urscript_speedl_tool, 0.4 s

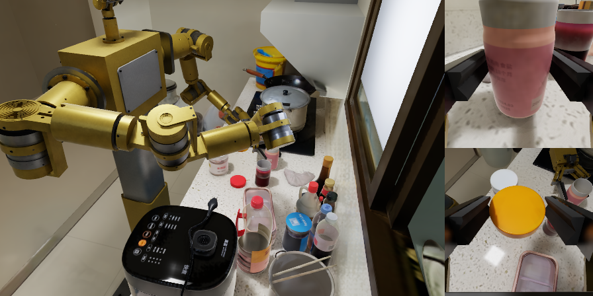R 66 598 908, -15 71 69, 98 -1 22, 64. L 235 805 1101, 37 18 -91, -93 1 -37, 65. Camera 873, 0 56 83, 100 0 0

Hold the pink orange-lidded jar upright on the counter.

speedl(in_tool([0.000, 0.000, 0.000, 0.00, 0.00, 0.00]), a=5) # right
rq_move(190) # right
speedl(in_tool([-0.025, -0.001, 0.006, -0.01, 0.00, -0.01]), a=5) # left
rq_move(0) # left
